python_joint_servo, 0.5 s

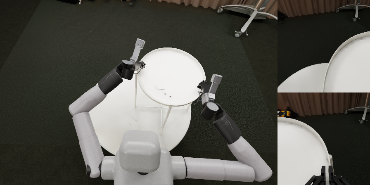R joints 40 97 -24 -126 123 18 -52, 491 -386 526, 92 -18 -34, -24 -96 -12, 5. L joints -106 22 80 -74 -129 51 49, 629 8 550, 72 -29 -63, -40 -92 -4, 4. Camera -93 19 1376, 51 0 -86, 0 -100 0
right.servo_j([0.705, 1.701, -0.421, -2.207, 2.150, 0.317, -0.902])
right.gripper.move(0.005)
left.servo_j([-1.853, 0.380, 1.396, -1.298, -2.247, 0.885, 0.853])
left.gripper.move(0.004)

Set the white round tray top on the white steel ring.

right.servo_j([0.620, 1.601, -0.249, -2.182, 2.165, 0.482, -1.026])
right.gripper.move(0.000)
left.servo_j([-1.815, 0.399, 1.395, -1.308, -2.268, 0.861, 0.837])
left.gripper.move(0.000)
